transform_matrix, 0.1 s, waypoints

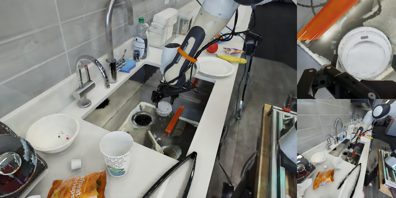R 557 -179 16, 0 -1 -100, 64 77 -1, 89. Camera 272 604 695, 35 -71 -61, -88 -48 6
matrix: -0.767 0.642 -0.001 0.557 0.642 0.767 -0.009 -0.179 -0.005 -0.007 -1.000 0.016; gripper: 0.089

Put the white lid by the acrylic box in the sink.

matrix: -0.767 0.642 -0.002 0.555 0.642 0.767 -0.004 -0.177 -0.001 -0.004 -1.000 0.017
